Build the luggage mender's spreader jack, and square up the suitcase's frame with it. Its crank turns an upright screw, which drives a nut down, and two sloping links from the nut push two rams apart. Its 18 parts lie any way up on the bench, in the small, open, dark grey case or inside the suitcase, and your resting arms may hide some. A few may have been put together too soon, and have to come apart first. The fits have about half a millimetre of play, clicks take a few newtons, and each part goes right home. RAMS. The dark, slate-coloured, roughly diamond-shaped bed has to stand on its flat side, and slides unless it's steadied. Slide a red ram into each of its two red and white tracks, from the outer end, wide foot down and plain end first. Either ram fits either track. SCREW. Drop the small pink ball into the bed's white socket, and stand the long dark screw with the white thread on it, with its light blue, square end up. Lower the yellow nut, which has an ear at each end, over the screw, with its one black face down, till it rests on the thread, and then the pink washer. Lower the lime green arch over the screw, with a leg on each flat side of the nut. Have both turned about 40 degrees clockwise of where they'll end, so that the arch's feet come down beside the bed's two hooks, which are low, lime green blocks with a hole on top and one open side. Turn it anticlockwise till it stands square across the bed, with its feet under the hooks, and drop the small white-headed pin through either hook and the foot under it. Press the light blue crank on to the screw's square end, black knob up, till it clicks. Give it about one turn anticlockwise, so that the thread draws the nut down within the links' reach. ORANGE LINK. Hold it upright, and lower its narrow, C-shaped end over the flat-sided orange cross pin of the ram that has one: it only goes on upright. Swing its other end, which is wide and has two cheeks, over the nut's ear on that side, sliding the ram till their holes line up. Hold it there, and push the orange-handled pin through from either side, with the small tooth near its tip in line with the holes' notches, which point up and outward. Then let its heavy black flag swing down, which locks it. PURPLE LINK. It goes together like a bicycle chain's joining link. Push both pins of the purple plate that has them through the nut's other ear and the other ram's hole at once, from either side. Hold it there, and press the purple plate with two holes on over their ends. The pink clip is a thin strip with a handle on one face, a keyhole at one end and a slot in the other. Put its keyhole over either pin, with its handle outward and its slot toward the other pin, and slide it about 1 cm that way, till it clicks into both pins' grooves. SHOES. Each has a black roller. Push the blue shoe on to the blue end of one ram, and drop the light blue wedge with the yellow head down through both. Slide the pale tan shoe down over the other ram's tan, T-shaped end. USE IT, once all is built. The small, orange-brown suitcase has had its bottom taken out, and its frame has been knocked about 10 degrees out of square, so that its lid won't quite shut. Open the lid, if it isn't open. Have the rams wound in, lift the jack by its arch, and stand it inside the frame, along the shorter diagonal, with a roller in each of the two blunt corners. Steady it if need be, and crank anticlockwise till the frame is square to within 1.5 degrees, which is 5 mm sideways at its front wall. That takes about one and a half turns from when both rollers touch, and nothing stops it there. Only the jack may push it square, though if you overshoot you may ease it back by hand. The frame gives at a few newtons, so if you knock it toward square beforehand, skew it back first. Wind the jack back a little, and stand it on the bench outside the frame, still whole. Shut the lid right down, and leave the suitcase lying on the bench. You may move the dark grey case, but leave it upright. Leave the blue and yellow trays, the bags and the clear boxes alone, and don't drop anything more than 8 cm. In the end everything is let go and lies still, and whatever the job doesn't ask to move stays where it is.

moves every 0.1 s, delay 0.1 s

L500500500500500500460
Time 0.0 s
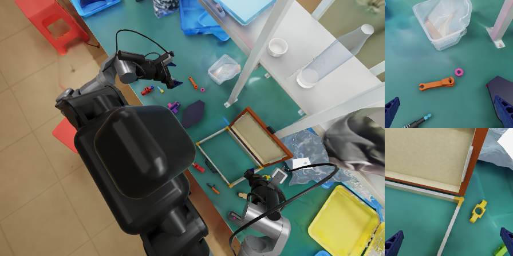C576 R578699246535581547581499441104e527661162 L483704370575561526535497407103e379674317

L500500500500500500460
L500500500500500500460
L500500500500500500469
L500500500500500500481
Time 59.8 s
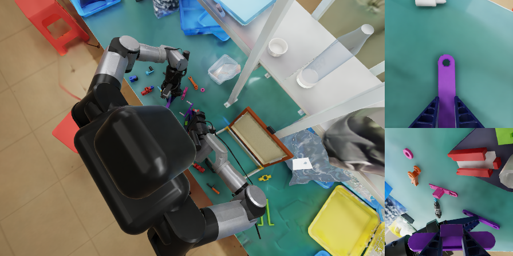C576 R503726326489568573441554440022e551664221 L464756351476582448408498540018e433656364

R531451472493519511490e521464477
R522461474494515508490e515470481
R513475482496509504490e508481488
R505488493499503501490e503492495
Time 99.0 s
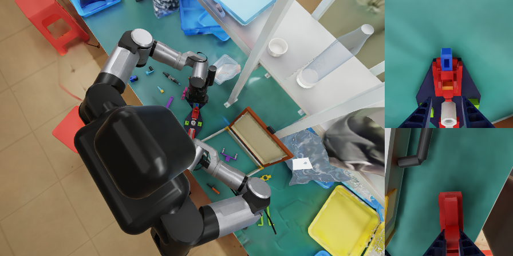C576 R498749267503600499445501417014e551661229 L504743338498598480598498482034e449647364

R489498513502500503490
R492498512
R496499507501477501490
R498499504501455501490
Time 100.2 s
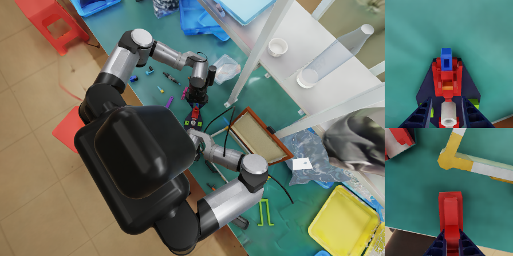C576 R495748271499600501590501457014e548647249 L504743338498598480598498482034e449647364

R499501505501471499490
R500502510503493499490
R499502511504499499490e500513494
R499502509503500499490e500516491
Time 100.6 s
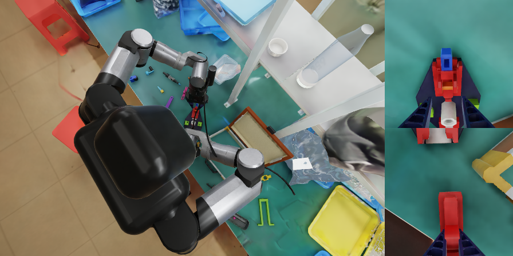C576 R496749274500600504598500482014e547646252 L504743338498598480598498482034e449647364

R496501508503501500490
R498501509503500500490
R498500507
R498500507502500500490e499509495
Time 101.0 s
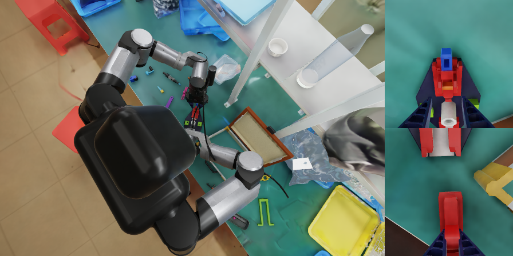C576 R495749277501600507598500482014e546650250 L504743338498598480598498482034e449647364

R497500508503500500490e499511494
R497501506
R499500505
R499500505502500500490
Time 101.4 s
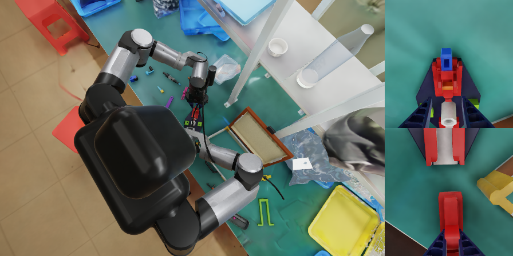C576 R495750279501600509598501482014e546653249 L504743338498598480598498482034e449647364

R498500505e499507496
R497501504502500500490e499508495
R498500505
R499500505502500500490
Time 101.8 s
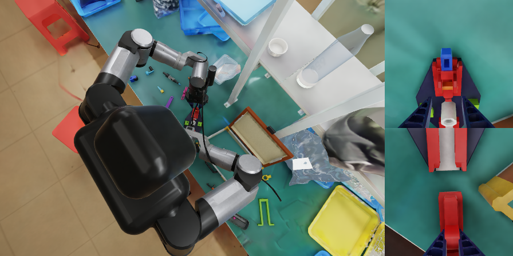C576 R495750280501599511598501482014e546654248 L504743338498598480598498482034e449647364

R498500506
R498501505
R497501505502500500490
R498500505e499507496
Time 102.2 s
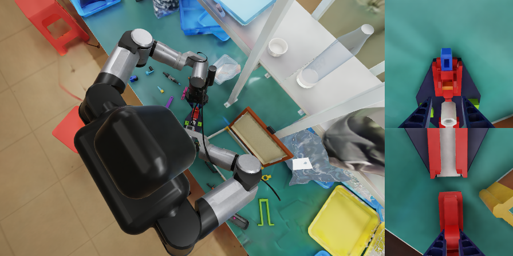C576 R495750282502599514598501481014e545655248 L504743338498598480598498482034e449647364

R497500503e499508495
R498500503
R500500503
R499499502
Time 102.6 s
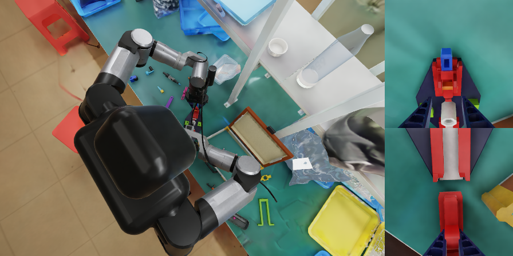C576 R494751283502599514598501482014e545657247 L504743338498598480598498482034e449647364

R499499502
R499499502
R499499502
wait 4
L500487500500500500495
L500473500500500500495
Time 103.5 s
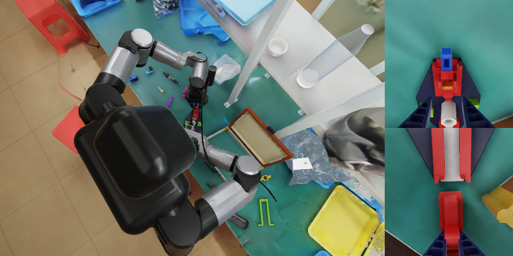C576 R494750283502599514598501482014e545657247 L504741338497598480598499482032e448645365

L502465500500500500492
L502466499500501500492
L502480499500501499492
L501494500500500499492
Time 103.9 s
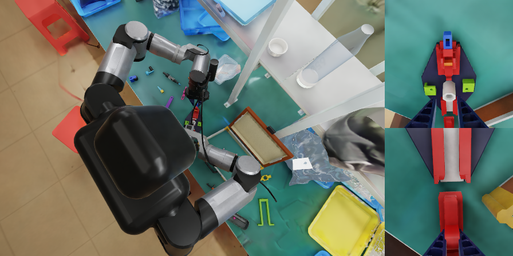C576 R494750283502599514598501482014e545657247 L504729338498598480598498481022e447640366

L499500500500500500492
L499501499500500500492
L500501499500500500493
L500501500500500500495
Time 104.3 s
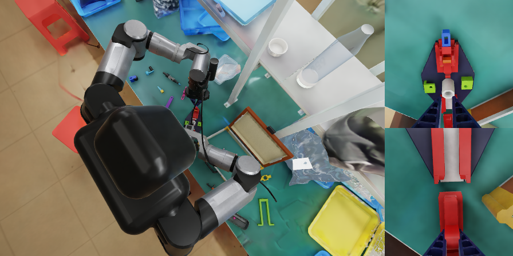C576 R494750283502599514598501482014e545657247 L504729338498598480598498481011e447639366

hold
hold
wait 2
L498502496498498501500e498501500
L493507485492491501500e492505501
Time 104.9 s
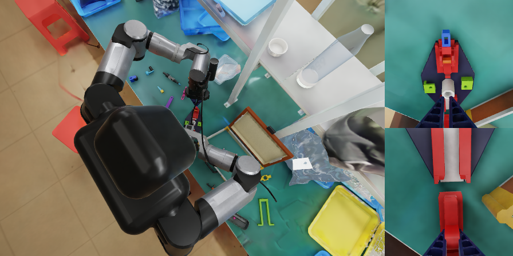C576 R494750283502599514598501482014e545657247 L504729337498598479598498482008e445640367

L488512471485482502500e483509502
L483515463480473505500e476512503
L483514459477466507500e471513502
L484513462475460509500e465513501
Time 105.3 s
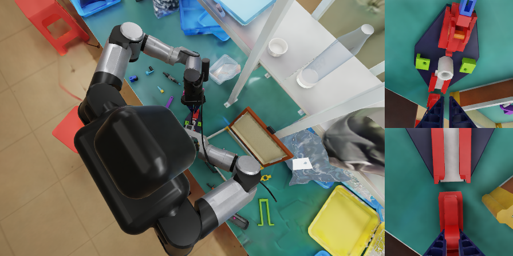C576 R494750283502599514598501482014e545657247 L500734323506588454598504520008e438644367

L486511469475455512500e463511500
L488511481477453515500e462509498
L488512492480454516500e464506497
L488514502483457516500e468503496
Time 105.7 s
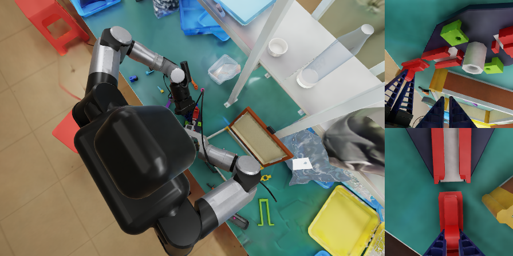C576 R494750283502599514598501482014e545657247 L496738314529573438561536571008e424647367

L486516508486463515500e473501496
L487514510490472512500e480500496
L490510506495483508500e488500498
L496503502498494503500e495500499
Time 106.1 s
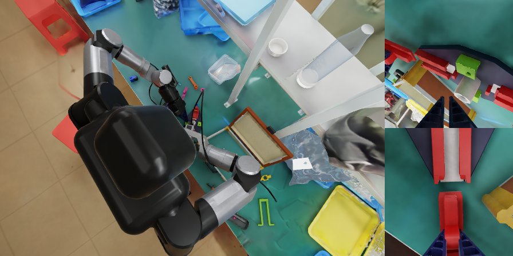C576 R494750283502599514598501482014e545657247 L492744318543570443521554582008e415648366

hold
hold
hold
hold
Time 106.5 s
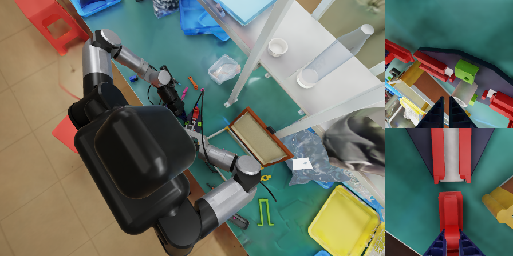C576 R494750283502599514598501482014e545657247 L492744318543570442520555581008e414649365

L499506500
L498512499
L497512499
L499509500
L499508500
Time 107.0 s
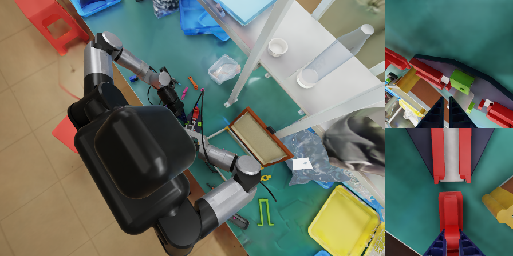C576 R494750283502599514598501482014e545657247 L491748318543570442521555581008e414651364

L499507500
L499506500
L500503500
L500503500
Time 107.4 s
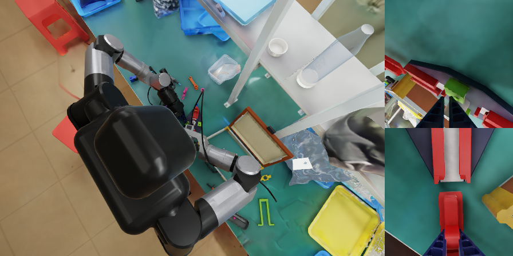C576 R494750283502599514598501482014e545657247 L491750318543570442520555581008e415653364

L500505500
L500506500
L498506500
L497506501
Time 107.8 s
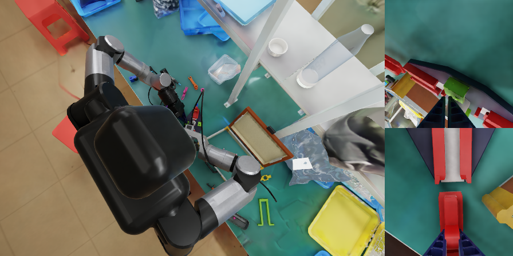C576 R494750283502599514598501482014e545657247 L492750317543569442521555581005e415654363

L497506501
L497506501
L496506501
L496506501
L496506501
L496506501
L496506501
L496506501
L496506501
L496506501
L496506501
L496506501
R502503501500500500506 L496506501
R504505502499501500500 L496506501
R504504504 L496506501
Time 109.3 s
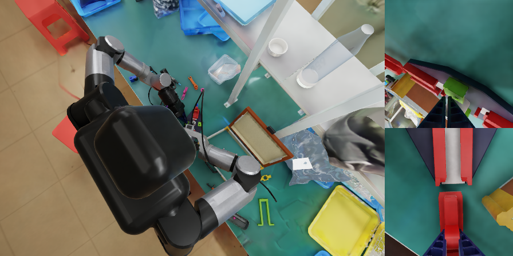C576 R495751284502599514598501481014e545657247 L492750317543569442521555581005e415654363

R502502505 L496506501
R501501507 L496506501
R501500507 L496506501
R501500507 L496506501
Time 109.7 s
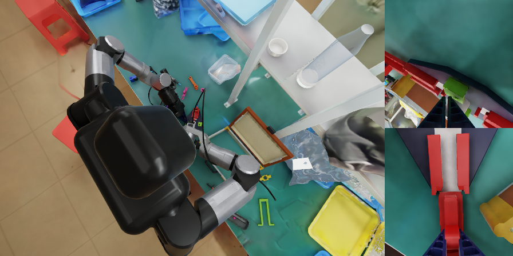C576 R495752286502599513598501481014e544657248 L492750317543569442521555581005e415654363

R501500507 L496506501
R502501508 L496506501
R502501510 L496506501
R503500511 L496506501
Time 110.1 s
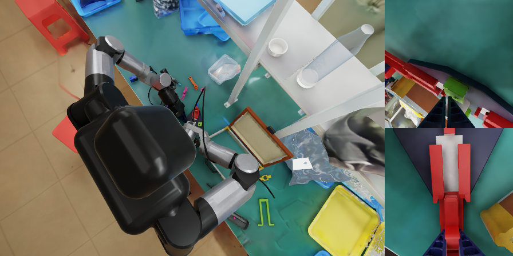C576 R496752289502599513598501481014e543657249 L492750317543569442521555581005e415654363

R502500509 L496506501
R502500509 L496506501
R501500507 L496506501
R502500507 L496506501
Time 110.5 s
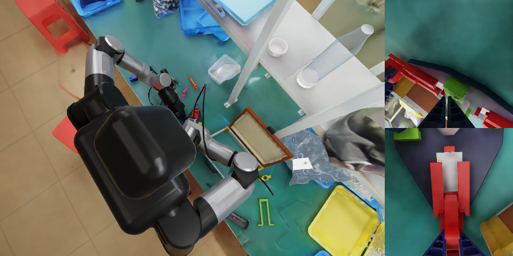C576 R496752292502599513598501481014e543656251 L492750317543569442521555581005e415654363

R501500506 L496506501
R501500506 L496506501
R501500506 L496506501
R501500506 L496506501
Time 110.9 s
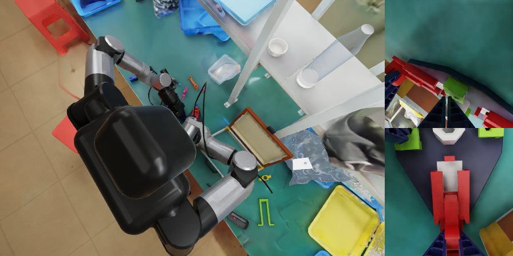C576 R497752294502599513598501481014e542656251 L492750317543569442521555581005e415654363

R501500506e499504498 L496506501
R501500505e499504498 L496506501
R501500505 L496506501
R501500505 L496506501
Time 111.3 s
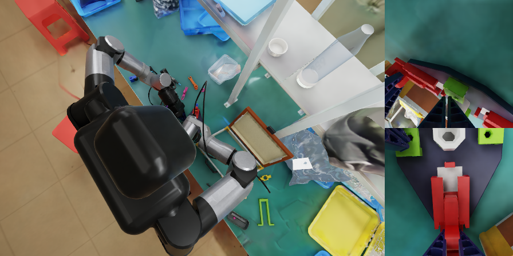C576 R497752295502599512598501481014e541657252 L492750317543569442521555581005e415654363

R501500507 L496506501
R502500508 L496506501
R502500509 L496506501
R502500509 L496506501
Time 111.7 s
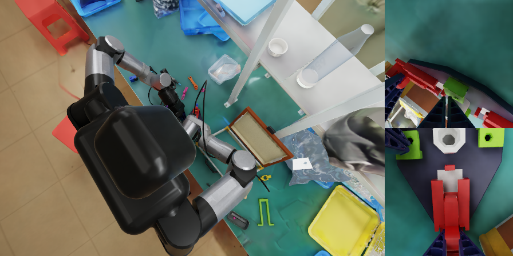C576 R498752297502599513598501481014e541657252 L492750317543569442521555581005e415654363

R501500505 L496506501
R501500505 L496506501
R501500503 L496506501
L496506501
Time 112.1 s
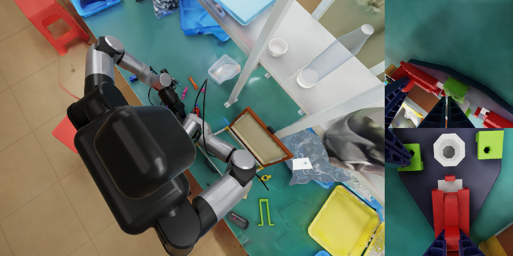C576 R498752298502599513598501481014e541657253 L492750317543569442521555581005e415654363

L496506501
L496506501
L496506501
L496506501
L496506501
L496506501
L496506501
L496506501
L496506501
L496506501
L496506501
L496506501
R500500500500500500514 L496500501
R500500500500500500509 L496494501
R500500499500500500505 L497490501
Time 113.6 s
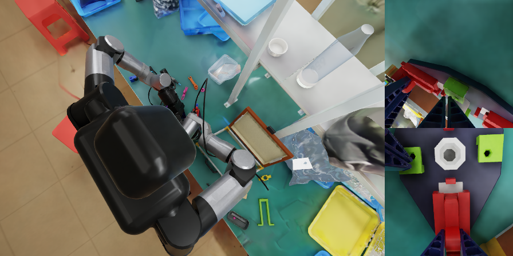C576 R498752299502599514598501481024e541657253 L490750318543570442520555581006e415653364

L501488500
L500489499
L500490499
L501492499
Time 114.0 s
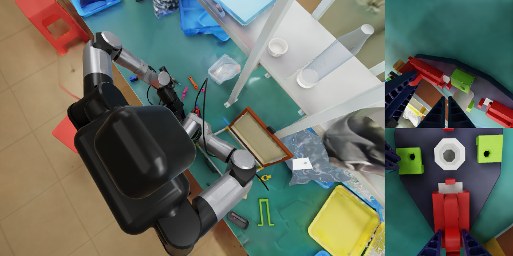C576 R498752299502599514598501481024e541657253 L491745318543570442520555581006e414650365

R500498499 L501496500
R500495499
R500493500
R500493500
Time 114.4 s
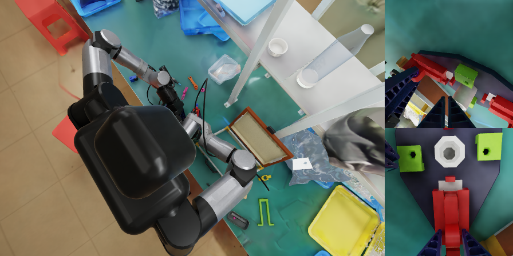C576 R498750299502599514598501481024e541656253 L491744318543570442520555581006e414649365

R500494500
R500495500
R500496500
R500496500
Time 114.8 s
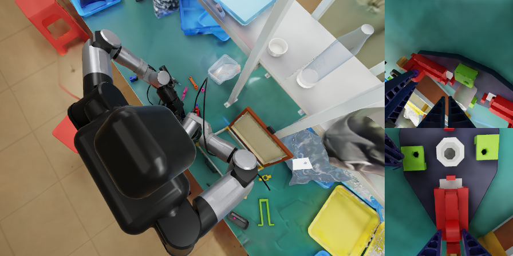C576 R498748298502599514598501481024e542655253 L491744318543570442521555581006e414649365

R500495500
R500495500
R500496500
R500496500
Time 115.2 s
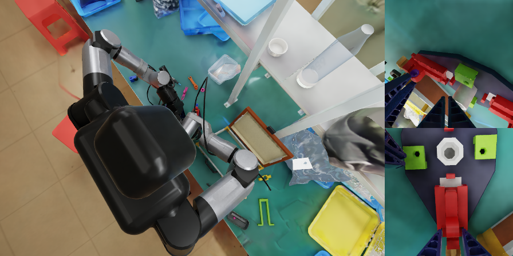C576 R497747298502599514598501481024e542654253 L491744318543570442521555581006e414649365

R501495500
R501495501
R500495501
R500496500
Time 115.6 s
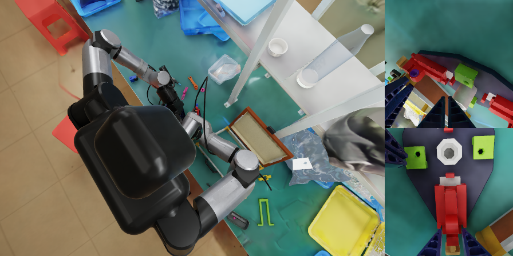C576 R498745298502599514598501481024e542654253 L491744318543570442521555581006e414649365

R500496500
R500498500
hold
hold
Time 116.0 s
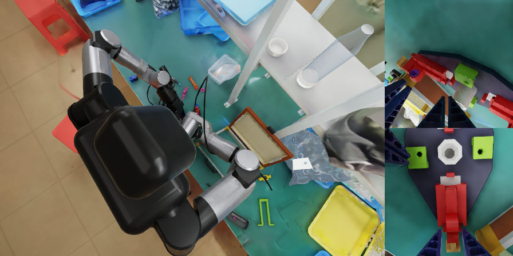C576 R497744298502599514598501481024e543653253 L491744318543570442521555581006e414649365

hold
L500500500500499500532
L500500500500499500532
L499500499499500500520
hold
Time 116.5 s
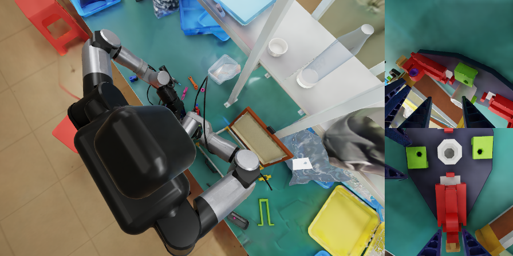C576 R498744298502599514598501481024e543653253 L491744318543570442520555581037e414649365

hold
hold
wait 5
L499500499500501500500e501499501
L497499496501505501500e503499501
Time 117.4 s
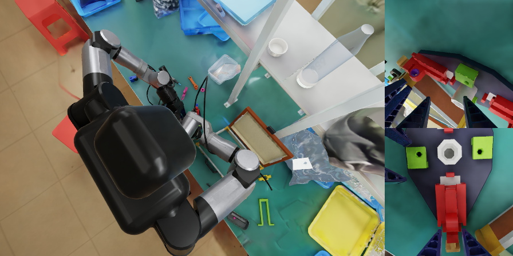C576 R498744298502599514598501481024e543653253 L491744317543569442521555581037e414649365

L492497492501511501500e506499502
L490495490501516501500e509499502
L484498494503520503500e511499502
L479500500506522506500e513499503
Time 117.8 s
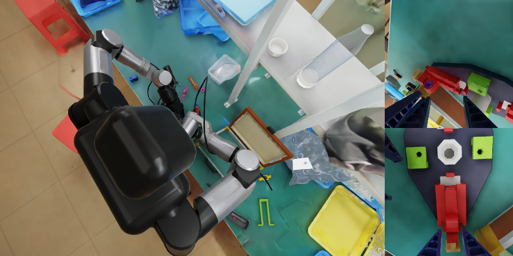C576 R498744298502599514598501481024e543653253 L485744314527572436536554576037e417648366

L474503509509523508500e514498503
L471505520511524510500e515497503
L470506533515523512500e517497503
L473504547519520513500e517495503
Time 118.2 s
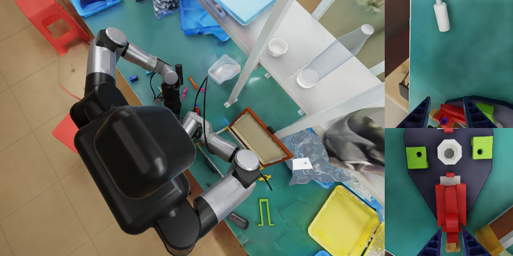C576 R498744298502599514598501481024e543653253 L472746322493584445553549569037e423648367

L476500557522518514500e516495502
L481495564523515514500e516495502
L487490566524511513500e516495501
L492485566524508511500e514495501
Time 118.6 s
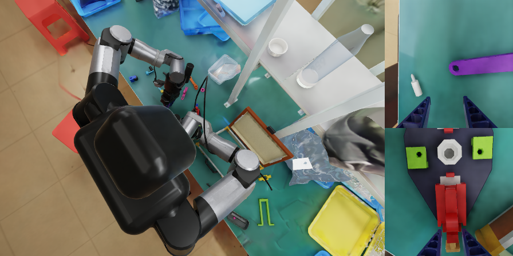C576 R498744298502599514598501481024e543653253 L462745347466592480559538571037e429646367

L496481558522506509500e512495501
L499480548519504507500e510495501
L501483535515502505500e508497500
L501489521509501503500e505498500
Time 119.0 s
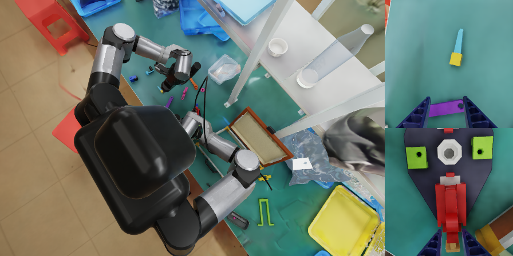C576 R498744298502599514598501481024e543653253 L461738368455589508560523576037e433645368

L501495508503500501500e502499500
L501498502
hold
hold
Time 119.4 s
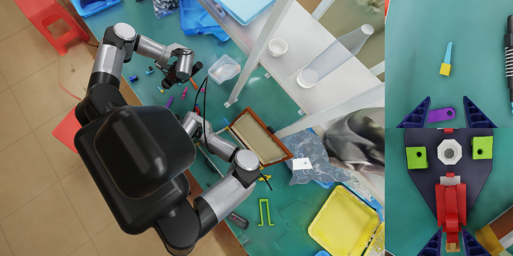C576 R498744298502599514598501481024e543653253 L461737370454588511560522577037e435645367

hold
L500504507503500501500e505503499
L501515525510500504500e516510496
L502522545519501508500e529517491
L503520556525503509500e536520487
L505510554524505508500e532516486
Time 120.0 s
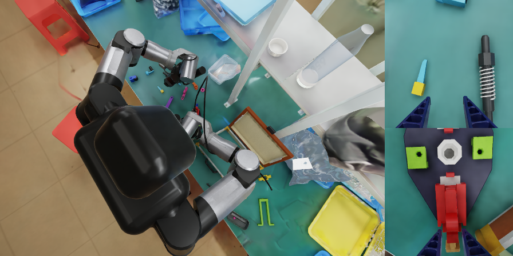C576 R498744298502599514598501481024e543653253 L462744385448579532561508579037e442650365

L504502538517504505500e522510490
L502499517507501502500e510504495
L500500505
hold
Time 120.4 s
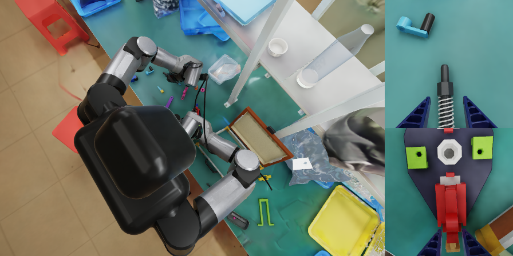C576 R498744298502599514598501481024e543653253 L463745395445571545563499578037e449653362

hold
hold
L497508502
L494514503500499500500
L491514502
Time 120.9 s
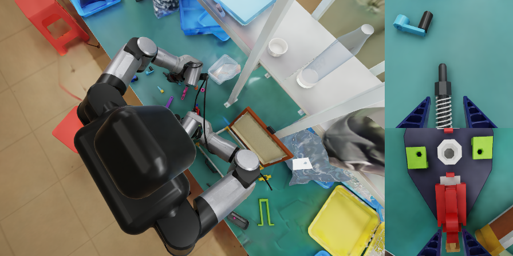C576 R498744298502599514598501481024e543653253 L462748396446571544562499578037e449654361

L493511502500498501500
L494510503
L494509502
L495507502
